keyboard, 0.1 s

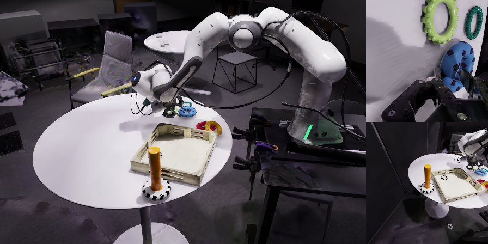R -13 713 1252, 57 71 41, 55 -70 45, 38. Camera 741, 0 53 85, 100 0 0

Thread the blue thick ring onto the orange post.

> d1 f2 x1
